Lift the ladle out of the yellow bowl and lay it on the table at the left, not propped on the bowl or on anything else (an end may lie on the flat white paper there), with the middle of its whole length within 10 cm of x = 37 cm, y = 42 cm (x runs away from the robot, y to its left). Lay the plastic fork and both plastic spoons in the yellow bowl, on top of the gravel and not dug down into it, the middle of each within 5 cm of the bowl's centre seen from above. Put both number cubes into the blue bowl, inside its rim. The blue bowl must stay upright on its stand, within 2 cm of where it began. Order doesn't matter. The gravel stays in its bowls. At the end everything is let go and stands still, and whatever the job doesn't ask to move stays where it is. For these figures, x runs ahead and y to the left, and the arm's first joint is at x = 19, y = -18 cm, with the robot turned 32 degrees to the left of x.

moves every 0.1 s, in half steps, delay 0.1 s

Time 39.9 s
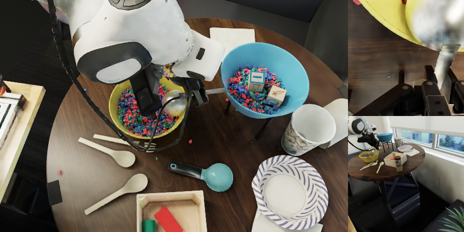C563 R516653338534593511468500595013e396539303

R416404546503502501490
R400432566503504501490
R390462574503506501490
R388484570501508502490
R410498546500506500490
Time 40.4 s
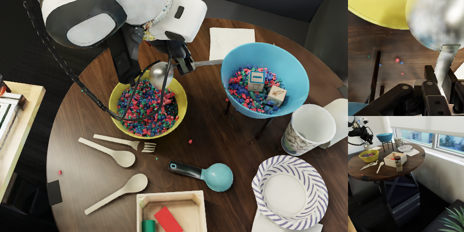C563 R507638348537592513470499595013e383533305

R419498541499506498490
R424496544499506496490
R421496553500508494490
R431494546500506494490
R429502546500506494490
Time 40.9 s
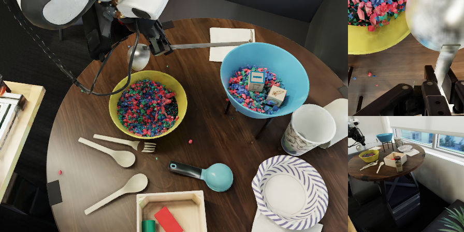C563 R496638358537592512473499596013e376531306

R429510546500506494490
R428516549500506494490
R437514540500504494490
R452526522
R470534506
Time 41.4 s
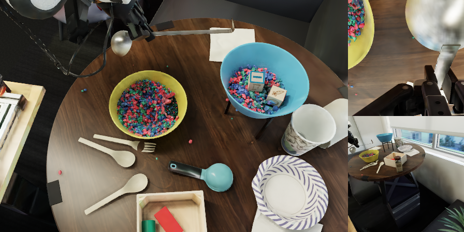C563 R485640370541591511476499597013e372530308

R480540496
R486542496
R489540497
R491534499
R494530500
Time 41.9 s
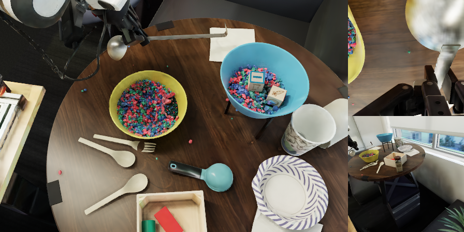C563 R482646371542590510476500597013e374530308

R494526500
R494524500
R494524500
R494520500
R496514499
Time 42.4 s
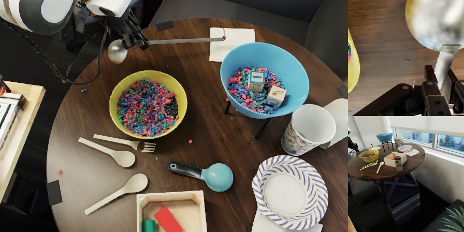C563 R481650371542590510476500597013e377531308

R495508497
R497504497
R497502497
R497502497
R497502497
R495504497
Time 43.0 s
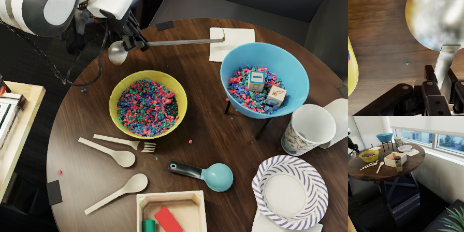C563 R481651371542590511476499597013e378531308

R496502499
R496502499
hold
hold
hold
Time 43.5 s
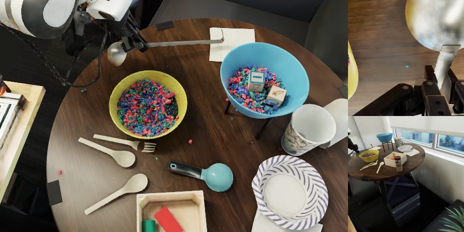C563 R481652371542590511476499597013e378531308

hold
R502508499
R502518499
R502528499
R502536499
R504536499
R506534500
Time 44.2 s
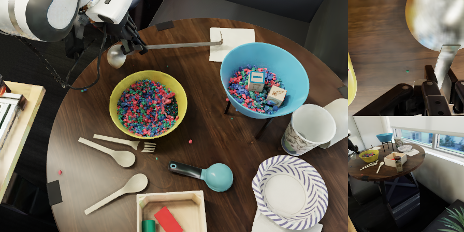C563 R480654371543590510476500597013e379532308

R506522500
R509512501
R509506503500502500517
R509502503500502500518
R509500503500502500517
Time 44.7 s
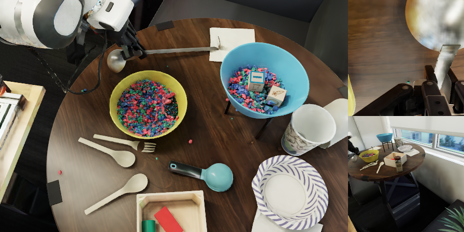C563 R480658371542590511477499597017e382533308

R511500503500502500509
R509502503
R506504504
R502504506
R501504504
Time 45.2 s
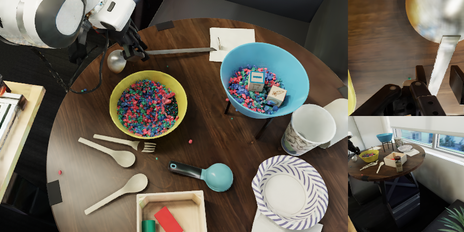C563 R481658371542590511477499597031e383533308

hold
hold
R499500496
R489482493
R482464491
R463428485
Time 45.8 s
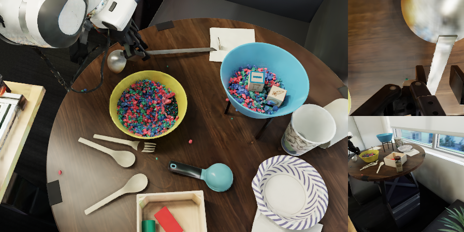C563 R481658371542590511477499597031e384533308

R441394475
R426398448493506504500
R416414422490512509500
R414436404490518514500
R420464391493522517500
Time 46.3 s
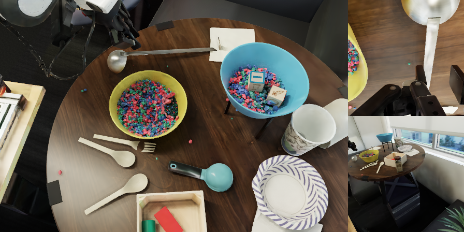C563 R475644368539592509484498599031e368529307

R430484388495524518500
R435496391496524520500
R438504394499524521500
R437504398501524521500
R439502404502524520500
